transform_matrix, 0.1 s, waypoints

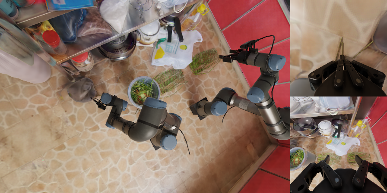R 374 -316 582, 51 0 -86, -2 -100 -1, 88. L 498 454 13, 3 -9 -100, 94 34 -1, 3. Camera 415 509 1404, -4 -25 -97, -47 -85 24
right matrix: 0.859 -0.021 0.511 0.374 -0.023 -1.000 -0.002 -0.316 0.511 -0.009 -0.859 0.582; gripper: 0.088
left matrix: -0.343 0.939 0.028 0.498 0.934 0.344 -0.094 0.454 -0.098 -0.006 -0.995 0.013; gripper: 0.003

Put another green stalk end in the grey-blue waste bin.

left matrix: -0.337 0.941 0.028 0.498 0.936 0.338 -0.095 0.454 -0.099 -0.006 -0.995 0.018
